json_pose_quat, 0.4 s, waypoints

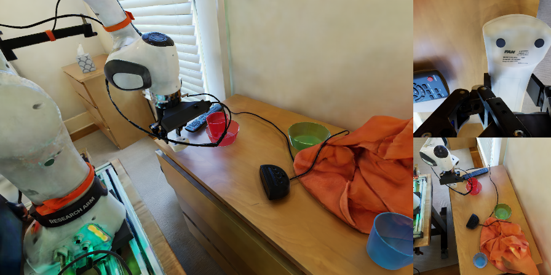R 299 147 48, -2 26 -96, -100 -4 1, 47. Camera 115 -424 464, 39 69 -61, 80 -58 -15
{"arm": {"position": [0.299, 0.147, 0.048], "rotation": [0.089, -0.714, 0.687, 0.100], "gripper": 0.047}}

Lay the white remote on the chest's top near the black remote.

{"arm": {"position": [0.303, 0.152, 0.029], "rotation": [0.095, -0.715, 0.686, 0.100], "gripper": 0.007}}
